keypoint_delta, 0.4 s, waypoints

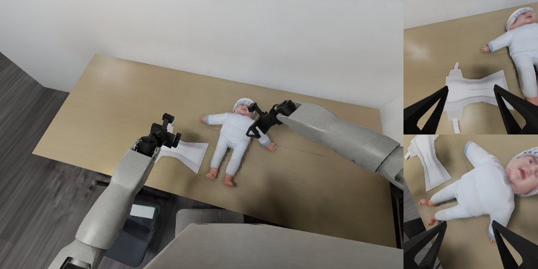R 251 794 377, -41 91 5, 64 24 73, 89. L -147 770 352, 24 74 63, 91 6 -42, 89. Base. Head 0 66. Camera 976, 0 92 40, 100 0 0

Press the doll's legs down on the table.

R620545515482491516507504499 L604527457514500473525509495 B500500500
